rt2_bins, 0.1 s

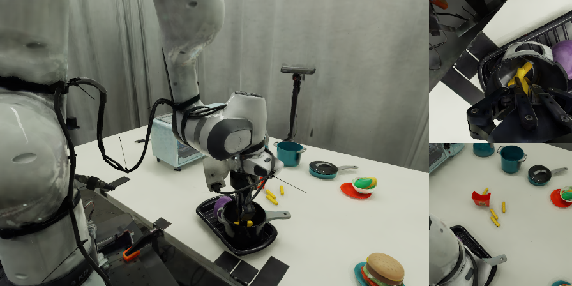R 408 -16 60, 0 0 -100, 52 85 0, 11. Camera 26 -385 496, 57 73 -37, 79 -61 0

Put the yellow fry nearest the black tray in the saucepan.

0 126 128 136 127 130 128 183
